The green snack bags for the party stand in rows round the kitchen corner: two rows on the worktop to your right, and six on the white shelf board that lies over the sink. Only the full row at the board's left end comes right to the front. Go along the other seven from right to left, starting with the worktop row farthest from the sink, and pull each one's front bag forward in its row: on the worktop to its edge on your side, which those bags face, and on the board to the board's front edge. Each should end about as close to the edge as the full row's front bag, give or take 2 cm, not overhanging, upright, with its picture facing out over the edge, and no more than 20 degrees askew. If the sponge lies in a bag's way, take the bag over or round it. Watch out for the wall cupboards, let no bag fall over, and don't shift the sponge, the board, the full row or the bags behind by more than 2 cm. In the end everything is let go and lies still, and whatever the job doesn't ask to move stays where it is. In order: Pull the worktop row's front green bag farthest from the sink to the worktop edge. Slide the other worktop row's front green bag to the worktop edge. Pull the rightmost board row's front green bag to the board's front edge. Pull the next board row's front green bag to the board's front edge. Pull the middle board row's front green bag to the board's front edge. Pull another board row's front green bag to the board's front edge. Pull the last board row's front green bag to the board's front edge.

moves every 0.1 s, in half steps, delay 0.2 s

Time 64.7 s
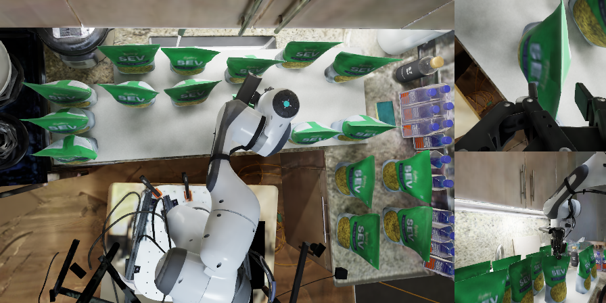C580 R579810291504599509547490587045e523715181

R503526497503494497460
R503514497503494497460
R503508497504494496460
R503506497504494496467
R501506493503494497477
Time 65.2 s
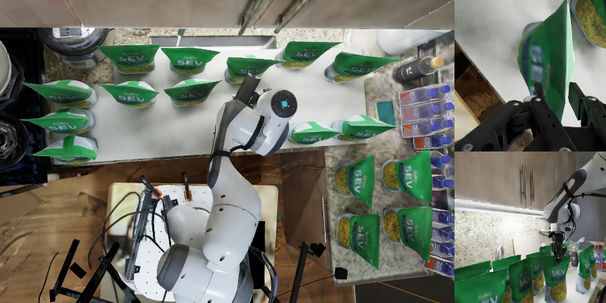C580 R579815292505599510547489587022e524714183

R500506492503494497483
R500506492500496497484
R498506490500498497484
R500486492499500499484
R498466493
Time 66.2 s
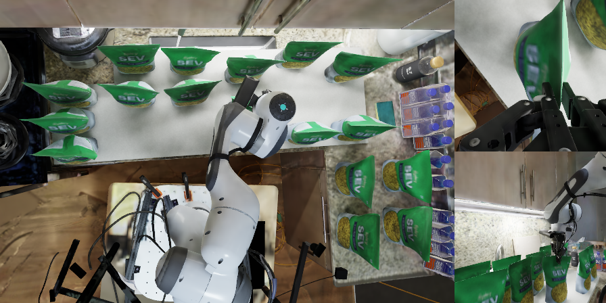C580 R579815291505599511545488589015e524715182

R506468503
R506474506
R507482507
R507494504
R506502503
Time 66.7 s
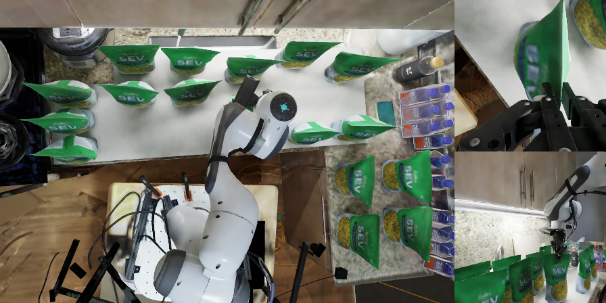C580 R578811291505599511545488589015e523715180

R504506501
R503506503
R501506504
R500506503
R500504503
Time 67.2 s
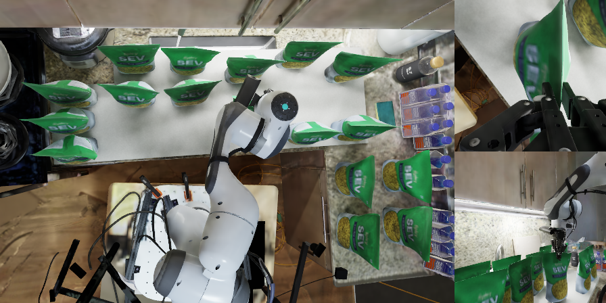C580 R579810291506599511545488589015e523715180

R501502504
R501500504
R500498503
hold
hold
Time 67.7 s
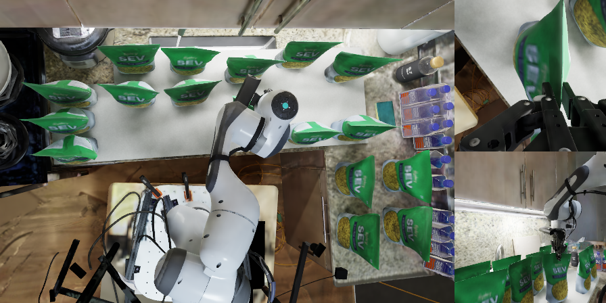C580 R579811291506599510545489589015e523715181

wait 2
R504500484501486499490
R508500469503472500490
R512500453503462500490
R512500439501456501490
R509502428501452501490
R505502421503450503490
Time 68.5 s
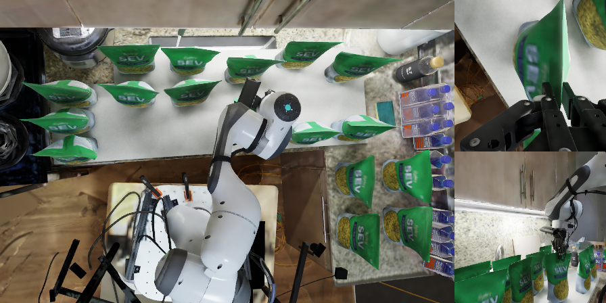C580 R581810289505599510535488593015e523715180

R495502439503462503490
R491502444503470503490
R487502448503474503490
R488504449503476503490
R489504453503478503490
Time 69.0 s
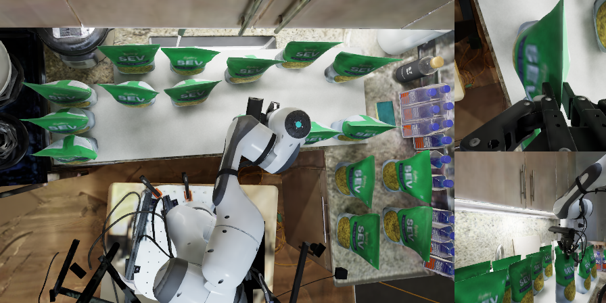C580 R586810280504599511515489598015e522717173

R488508461503482503490
R484512468503484503490
R483518472503486503490
R486520475504488504490
R487520476504488504490
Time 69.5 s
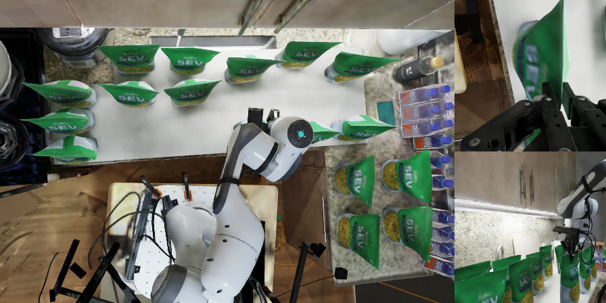C580 R587811274503599511508489599015e521718169

R488516480504490504490
R489512486506490503490
R487508490504492501490
R487506493506492500490
R487504493506492500490
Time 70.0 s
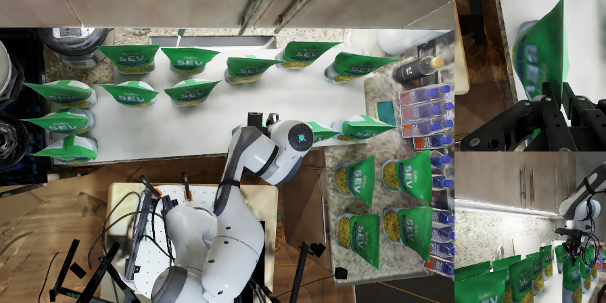C580 R586813272502600510506490599015e521718168

R487504493507492501490
R489504494504494501490
R491502497504496501490
R494502500
hold
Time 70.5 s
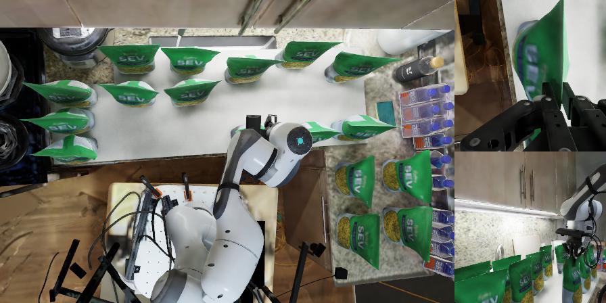C580 R585814271501599511504489599015e520719166

hold
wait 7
R503504503
R503508503
R503508503500500500540
R501508501500500500540
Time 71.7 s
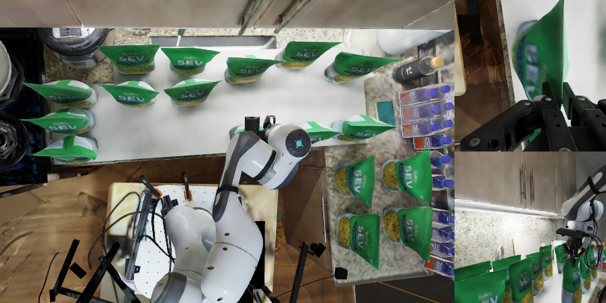C580 R585814271501599513503487599015e520719165

R500506500499500501540
R500508497499500501537
R498478493499500501527
R497448489499500501518
R490404485497500503508
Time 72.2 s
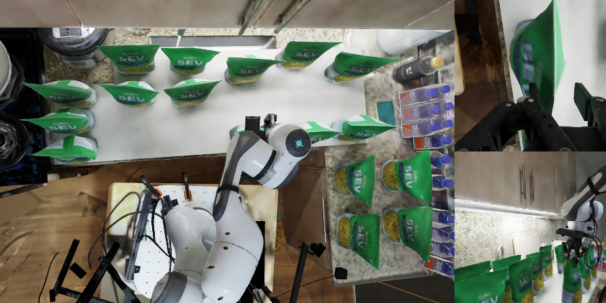C580 R585814272502599513503486599053e520720164

R481372482
R455392498496498501500
R431424516496494501500
R410460532496494501500
R402484541494494503500
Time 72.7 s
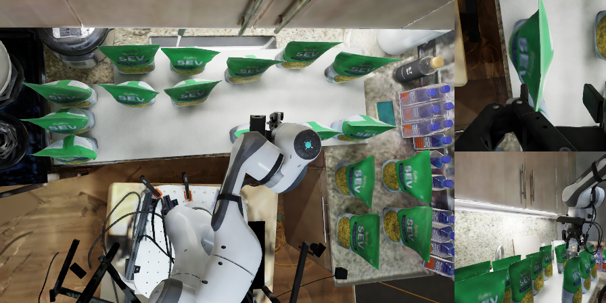C580 R584796271502599515501485599061e518721161

R400496542494496503500
R402500544493498504500
R425502531493500504500
R427502532493500504500
R423504536493500504500
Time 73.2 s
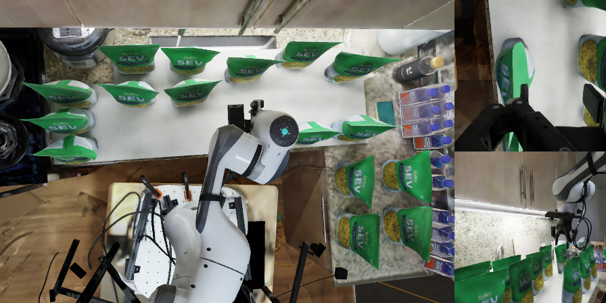C580 R569792280503599515494485599061e518722159

R411504545493498504500
R428506536492500503500
R428506539493500502500
R424506543494500503500
R413504549494498503500
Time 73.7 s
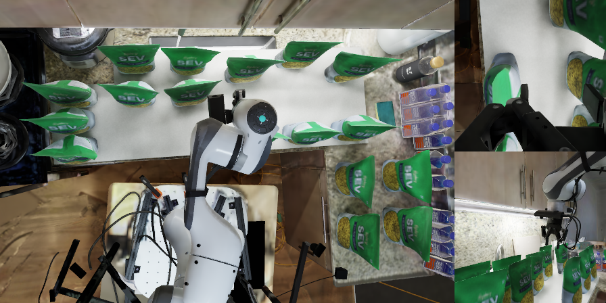C580 R556791286503599515490485598061e519721161

R430506541494500503500
R428506545494500503500
R424508549496500504500
R417506553496498504500
R428508545
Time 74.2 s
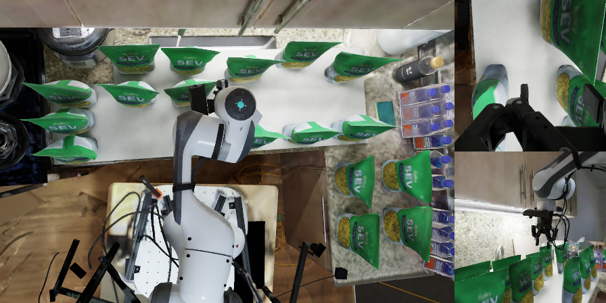C580 R543790294503599515486486598061e520719166

R435510540494500503500
R444510535494502503500
R447510532496502504500
R449510529496502504500
R456510525496502504500
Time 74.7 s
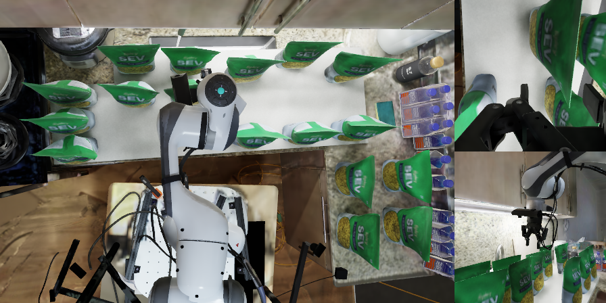C580 R534790300503599514482486598061e521718170

R461510520496504504500
R465510519496504504500
R466510517496504504500
R465510516496504504500
R465512516496504504500
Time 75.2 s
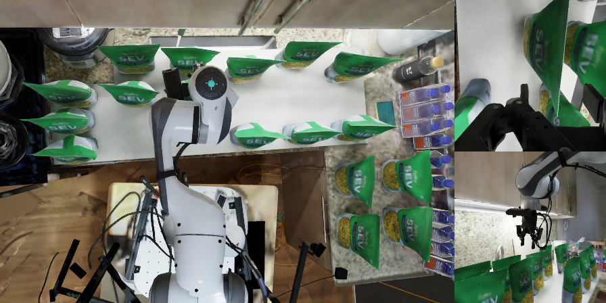C580 R529789303503599514481487597061e521717173

R470512513496504504500
R475512509496504504500
R479512507496504504500
R480512506496506504500
R482512504497506503500
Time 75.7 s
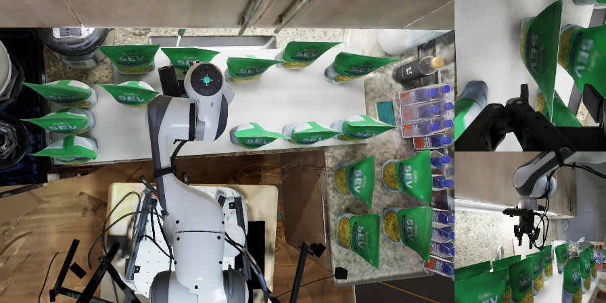C580 R527789305503599514480487597061e521716175

R482512504497506503500
R484512504
R492508503
R499504501
R504500501
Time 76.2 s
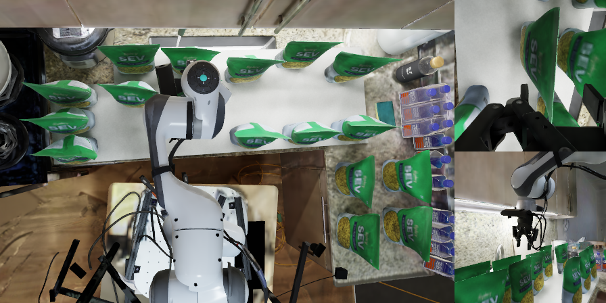C580 R524790305502599513482487598061e521716176

R504498501
R503498500
hold
hold
hold
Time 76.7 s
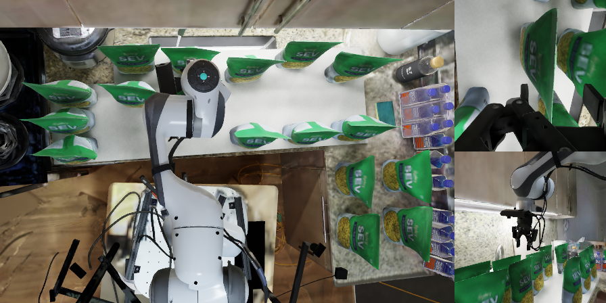C580 R524791305502599513483488598061e521716177

R506524503500500500493
R510550510500500500493
R513578515499500501486
R516598515497500500491
R511580508497500500493
R509574506
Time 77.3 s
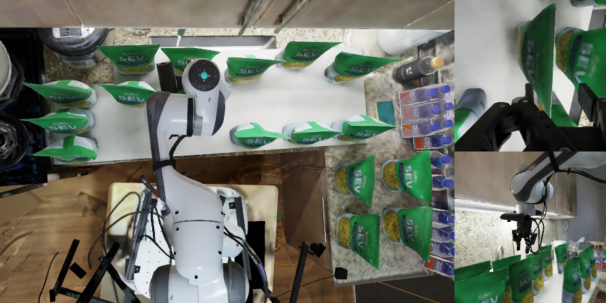C580 R525798308501599513484487598045e522715180

R506566503
R504548499
R503550497
R504548496
R504548496
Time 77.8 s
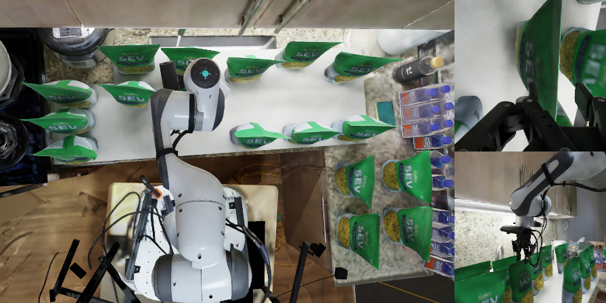C580 R526809310501599512484488598045e523714186

R503540494
R504526493500498497460
R504516493500498497460
R504510493501498496460
R504508490501498496467
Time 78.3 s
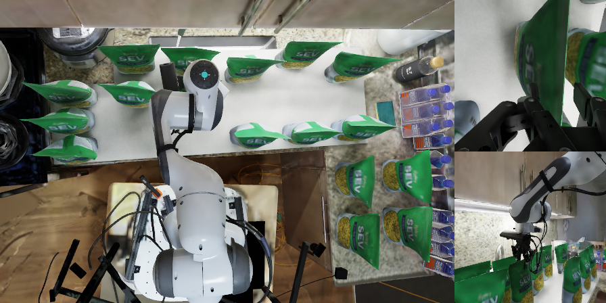C580 R526814311500599512484488598032e523714188

R504508490500498497477
R504506490500498497485
R506506489500498497488
R504506490500498497488
R504486490500498497488
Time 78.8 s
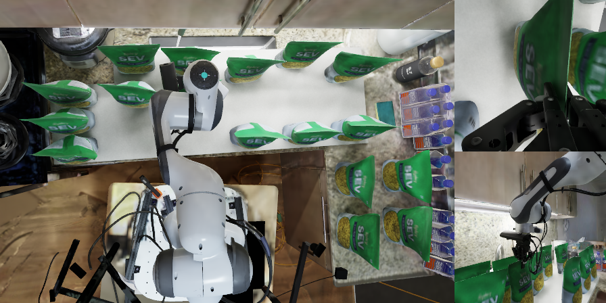C580 R526814311500599513484488598011e523714188

R504466493
R503468494
R501468496
R501468499
R501468501
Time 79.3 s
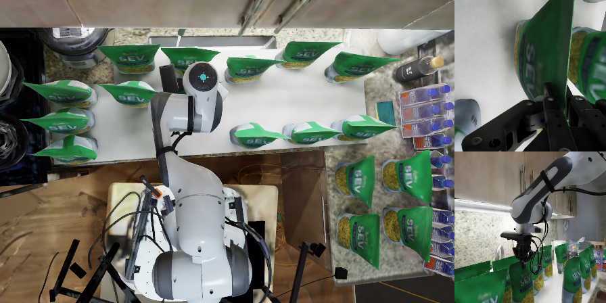C580 R526814310501599512484488598011e523714187

R501468501
R501470501
R501474504
R500484506
R499494507
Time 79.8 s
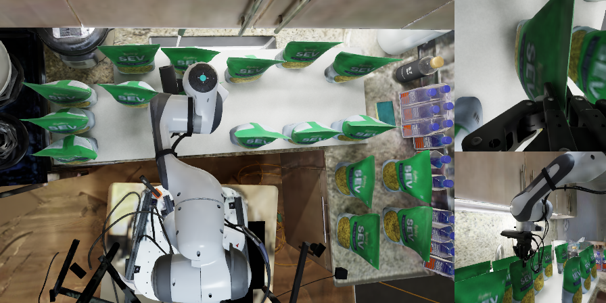C580 R526812309502599513484488598011e522714185

R497502506
R497506506
R496506504
R499506504
R499504504
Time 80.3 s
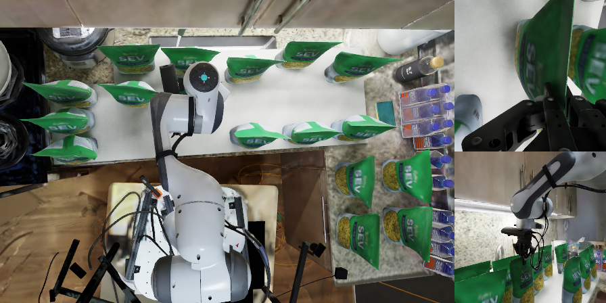C580 R527810309502599513483488598011e522715184

R500504506
R499502504
hold
hold
hold
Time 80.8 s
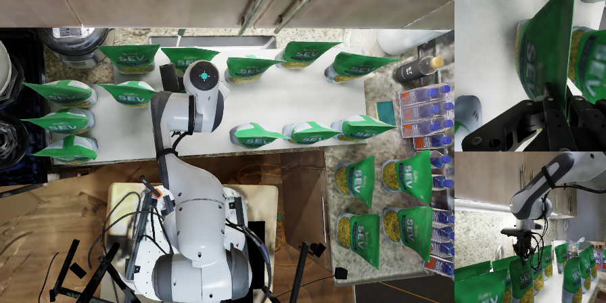C580 R526811310501599512483488598011e523714185

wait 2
R510498479500504500490
R518498459500508500490
R525498429500512500490
R527500403501516499490
R523498399501516499490
R516498389503518500490
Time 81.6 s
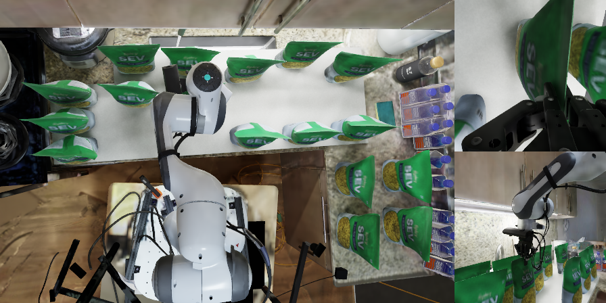C580 R530811306502599511486489598011e522715181

R510498384504520501490
R506500385504520501490
R503502383506520503490
R500504383506520503490
R497504388506518503490
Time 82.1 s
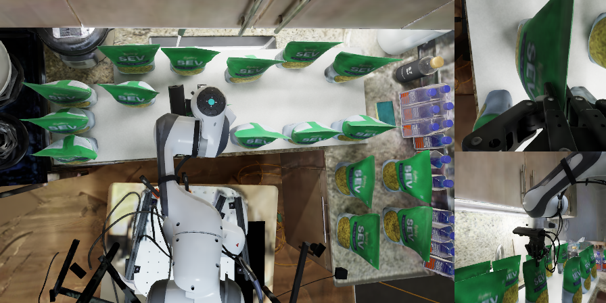C580 R533810289504599510493490599011e519720165

R495504417506514503490
R495506428506512503490
R495508436504512504490
R495510439504512504490
R495510445504510504490
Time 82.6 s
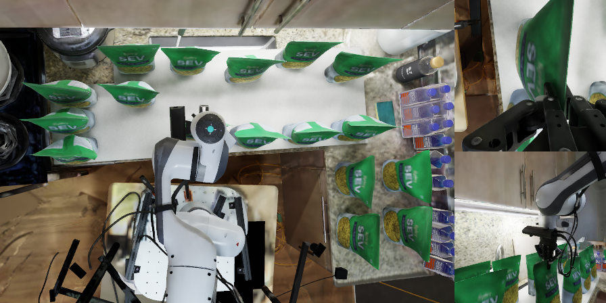C580 R534809276506599510497490599011e516727151

R494508452504510504490
R492512462504510504490
R494516469504508504490
R494522475503508506490
R493524476503508506490
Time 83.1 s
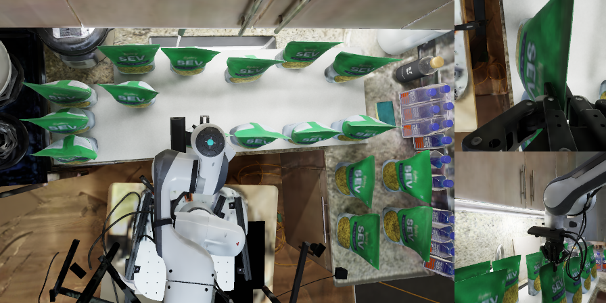C580 R534810269506599511499489599011e515733143

R493524476503508506490
R493520482503508506490
R493514485504508504490
R493510490504508504490
R494508492506508506490
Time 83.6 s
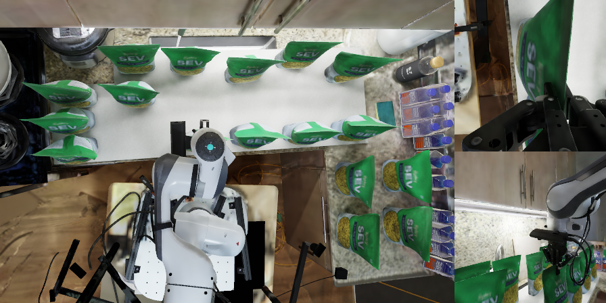C580 R534812266506599510499490599011e515735140

R493508493504508504490
R493508493504508504490
R494508494504506504490
R497504497
hold
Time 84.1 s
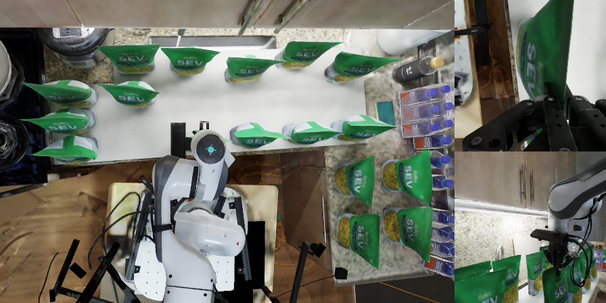C580 R533813265505599511502489599011e515736139

hold
R501500504
R501500504
hold
hold
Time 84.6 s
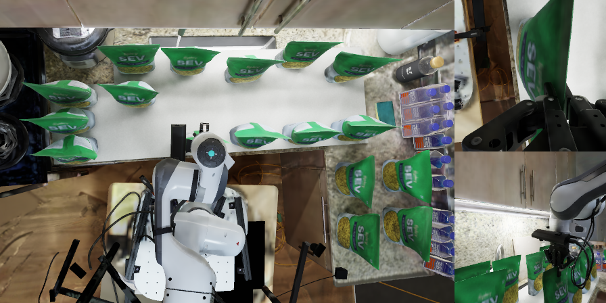C580 R533814264504599512503487599011e514738137

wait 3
R499506501
R499510501
R499510501499500499540
R499510501499500499540
R499508501499500499540
R500508497497500500540
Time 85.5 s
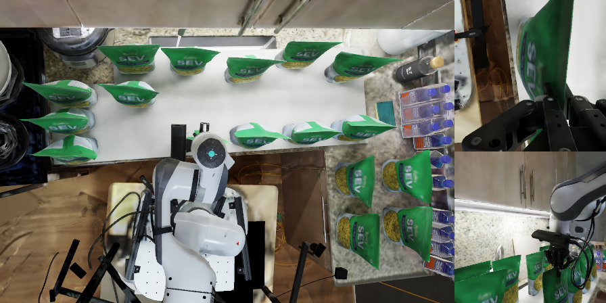C580 R533814265504599513503487599016e514738137

R497478492496500499531
R497448489496500499521
R489404486494500500512
R481370485
R466390500
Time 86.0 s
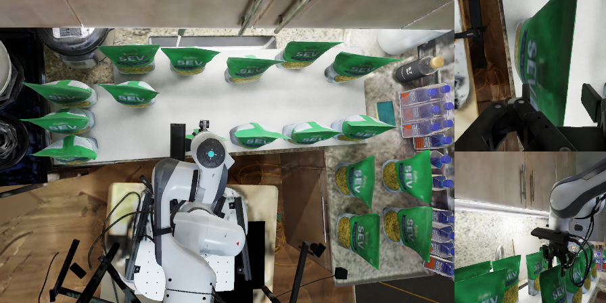C580 R532809265504599514502486599061e514738137

R452422518496504499500
R438458532493504499500
R447486526490504499500
R440498533489502500500
R434502542489504500500
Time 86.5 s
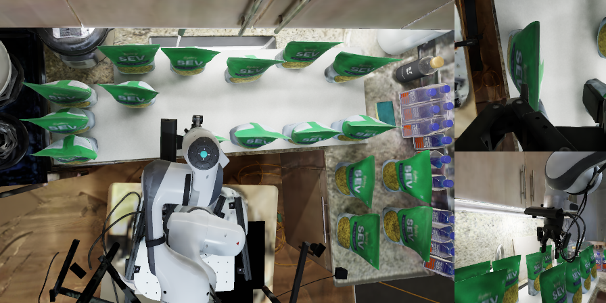C580 R524793268503599517504483598061e514738138

R423500550490504502500
R437502545492502500500
R434502548493502502500
R430502552493502502500
R422500558494502500500
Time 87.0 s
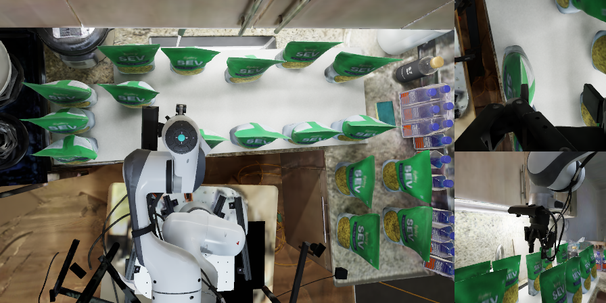C580 R513792275503599515505485599061e514731145

R437502547494502500500
R436502549494502500500
R434502553494504503500
R424502560494504503500
R440502550494504500500
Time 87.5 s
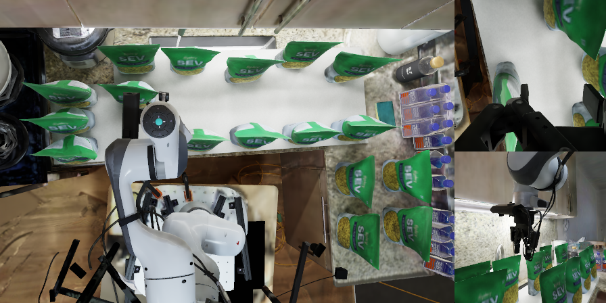C580 R499791284503599515506485599061e514725155

R438502552494504500500
R434502556494504500500
R431502559494504500500
R444502552494502500500
R453502549494502500500
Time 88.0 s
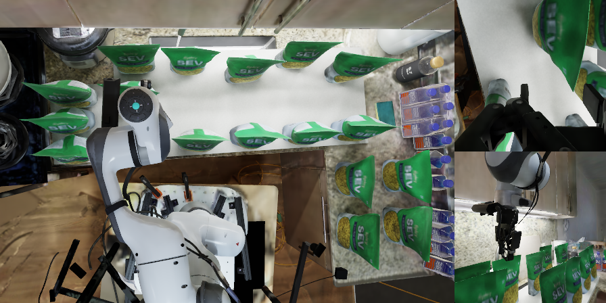C580 R488791291502599514508485599061e513721164

R460502544
R465502541
R471502536
R478504531
R483504529
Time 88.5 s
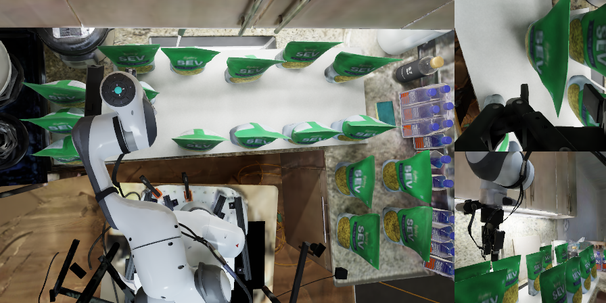C580 R478791298500599513510487599061e513718174

R488504527
R490504524499502496500
R490504524
R492504523
R496504518
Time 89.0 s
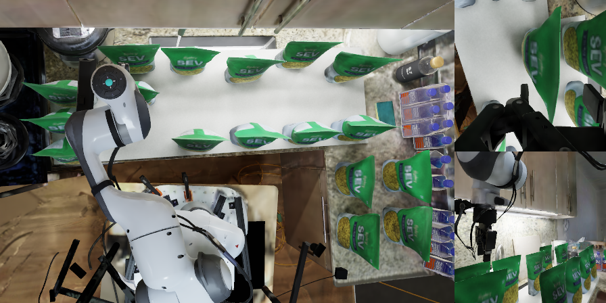C580 R473790301499599513510487599061e513717179

R499504516
R504504513
R506504511497500494500
R507504510497500494500
R507504510497500494500
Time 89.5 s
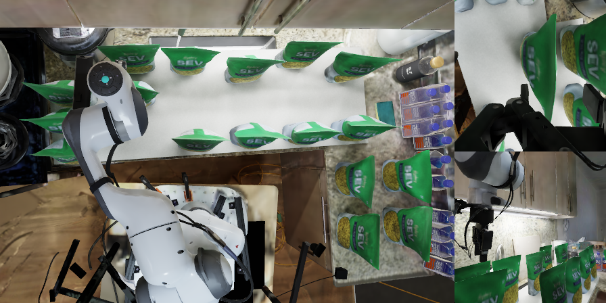C580 R472790302499599513510487599061e513717181

R507504507
R506502503
hold
R501500496
R500498494
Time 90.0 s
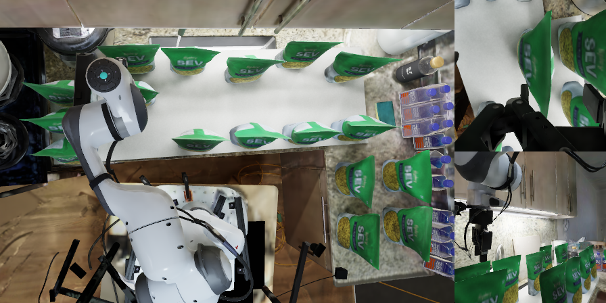C580 R473791304501599513510487599061e513716183

R500500494
hold
hold
hold
hold
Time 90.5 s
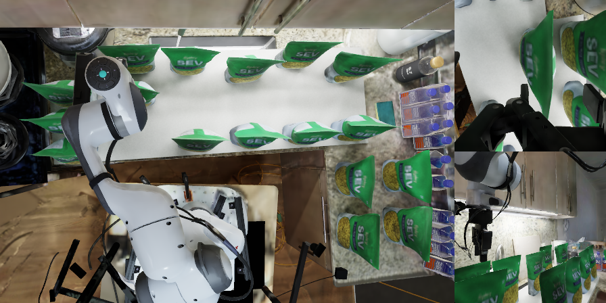C580 R472791304501599512510488599061e513716183

R507524501500500500493
R513550504500498500493
R517578508500496500486
R519598515503494500492
R516580515504494501493
R511574514504494501500
R509568514504494501500
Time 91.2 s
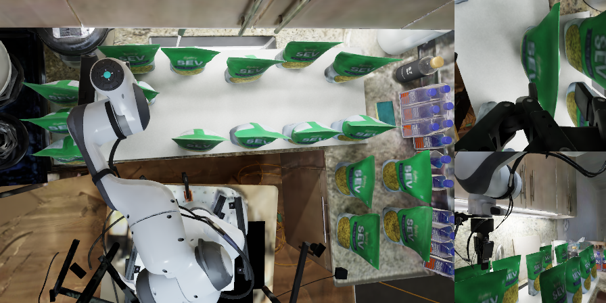C580 R474800304502599510510490599045e513716185

R506552511504494501500
R504552510503494500500
R503550511504494499500
R503550511506494500500
R502542510
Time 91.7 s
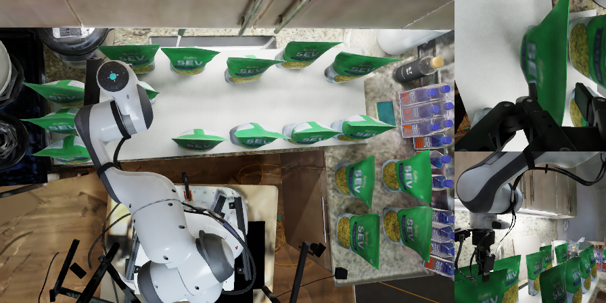C580 R475810305502599510509490599045e514716189

R503530508504498501460
R504518507504498501460
R504512507504498501460
R503510506504498501467
R503510503503498500477
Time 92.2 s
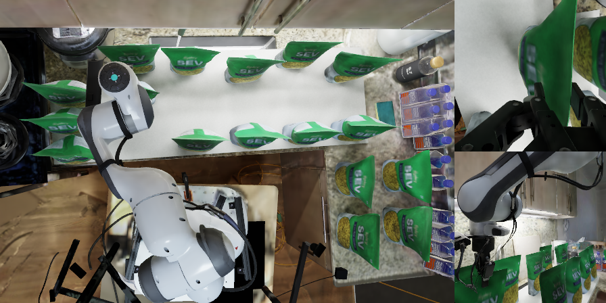C580 R475814306501599511508489599023e515715191

R503508503503498500483
R503508500503498500484
R503508500501498499484
R501488499501498499484
R501470499
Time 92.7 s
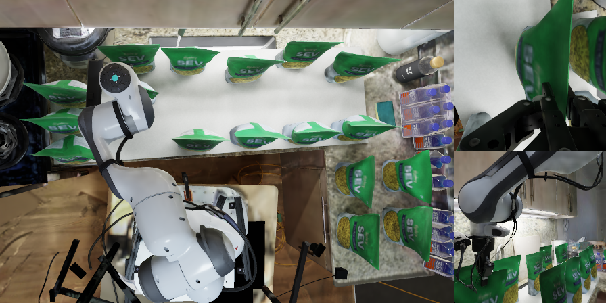C580 R475814307501599512508488599016e515715191

R501470499
R501470499
R501470499
R501470499
R503470497
R501474499
R500482500
R497492500
R494500500
